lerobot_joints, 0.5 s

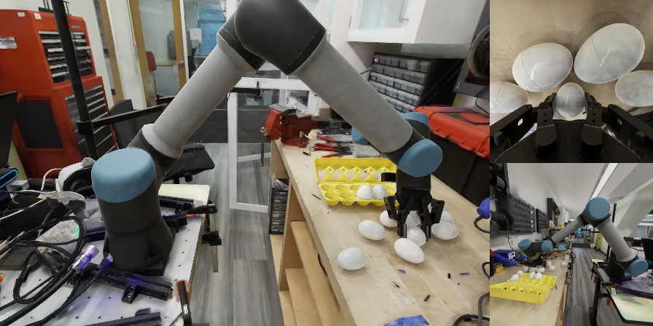R joints -178 -48 85 -120 -125 -78, 667 12 29, -9 -57 -82, 99 -15 -1, 42. Camera 223 -465 455, 4 90 -44, 100 -4 2
{"j1.pos": -178.4, "j2.pos": -48.3, "j3.pos": 85.5, "j4.pos": -119.6, "j5.pos": -124.5, "j6.pos": -77.5, "grip.pos": 49}

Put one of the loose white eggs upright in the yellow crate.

{"j1.pos": -182.2, "j2.pos": -63.3, "j3.pos": 94.0, "j4.pos": -121.1, "j5.pos": -99.2, "j6.pos": -79.7, "grip.pos": 35}
